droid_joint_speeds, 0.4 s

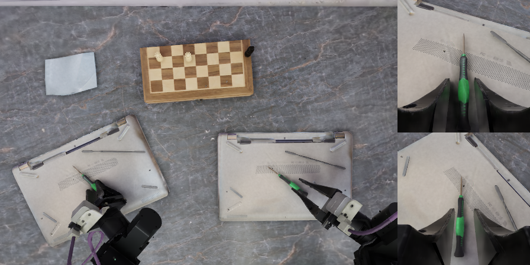R joints -15 80 29 4 -61 -43, 304 -242 75, 54 76 -36, 81 -58 0, 26. L joints -38 95 31 -6 -74 -69, 290 273 36, 67 70 -26, 73 -69 0, 29. Camera 457 5 739, -3 0 -100, 0 -100 0

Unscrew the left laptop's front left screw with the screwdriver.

[0.00, 0.00, 0.00, 0.00, 0.00, 0.00, 0.71, 0.00, 0.00, -0.02, 0.04, -0.03, 0.00, 1.00]
